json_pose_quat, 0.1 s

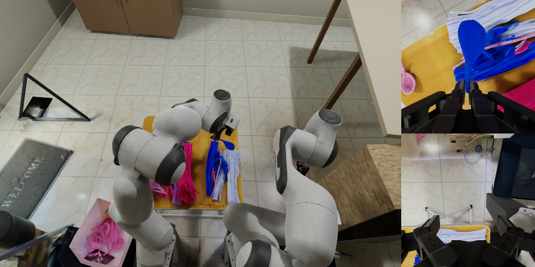R 249 -389 307, -1 2 -100, -100 2 1, 85. L 463 -80 165, 0 1 -100, -88 48 0, 6. Camera -198 -19 1247, 53 2 -85, 2 -100 -1
{"right": {"position": [0.249, -0.389, 0.307], "rotation": [0.003, -0.699, 0.715, 0.011], "gripper": 0.085}, "left": {"position": [0.463, -0.080, 0.165], "rotation": [0.004, -0.512, 0.859, 0.003], "gripper": 0.006}}

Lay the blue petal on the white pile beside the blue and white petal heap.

{"left": {"position": [0.497, 0.007, 0.179], "rotation": [-0.011, -0.530, 0.848, -0.008], "gripper": 0.000}}
